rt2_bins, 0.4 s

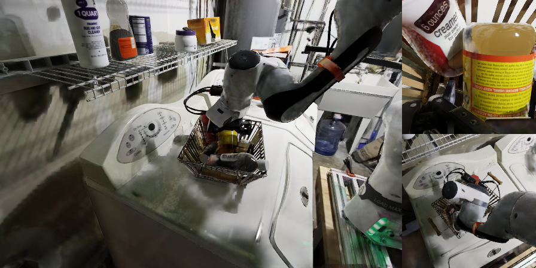R 505 2 69, 14 -41 -90, -94 -35 1, 84. Camera 351 608 456, 34 -78 -52, -90 -42 5

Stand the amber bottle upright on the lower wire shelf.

0 128 128 128 128 128 127 134
